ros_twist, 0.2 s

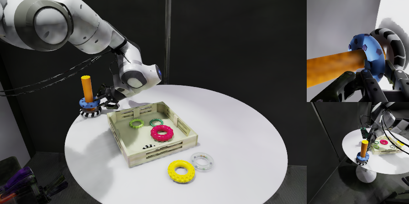R 570 319 64, -50 70 -51, 28 -42 -86, 29. Camera 183 -484 522, 60 64 -47, 73 -68 0

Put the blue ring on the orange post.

twist: {linear: {x: -0.003, y: 0.002, z: -0.031}, angular: {x: 0.00, y: 0.00, z: 0.00}}
gripper: {position: 0.007}
